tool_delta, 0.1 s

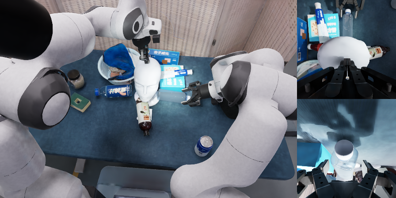R 195 952 634, -79 60 14, -12 8 -99, 67. L -6 698 660, 17 98 -2, -7 -1 -100, 1. Camera 996, 0 84 54, 100 0 0

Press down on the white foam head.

R506498517500500500501 L498500512501500500499
